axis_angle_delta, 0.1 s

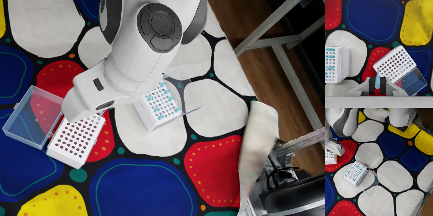R 517 -119 127, -1 0 -100, 14 -99 0, 8. Camera 731 -380 761, -23 50 -83, 39 83 40

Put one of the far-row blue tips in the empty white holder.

position: 0.3 0.1 -0.1; rotation: 0.93 -0.31 0.18 0.2; gripper: 0.2
